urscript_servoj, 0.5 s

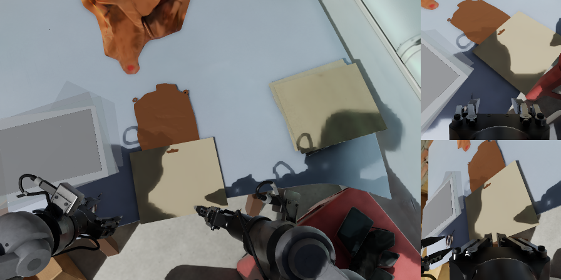R joints -42 47 -10 125 122 -27 52, 401 25 59, 38 64 -67, 5 -74 -67, 8. L joints 104 24 -45 -131 -106 21 -22, 387 211 47, 42 -25 -87, -51 -86 0, 57. Camera 137 -20 1106, 37 3 -93, 8 -100 0
servoj([-0.7318, 0.8222, -0.1825, 2.1796, 2.1346, -0.4638, 0.9126]) # right
rq_move(231) # right
servoj([1.8234, 0.4194, -0.7928, -2.2935, -1.8517, 0.3743, -0.3886]) # left
rq_move(88) # left

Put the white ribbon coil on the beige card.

rq_move(234) # right
servoj([1.7056, 0.3286, -0.5866, -2.1801, -1.6643, 0.3793, -0.2058]) # left
rq_move(93) # left
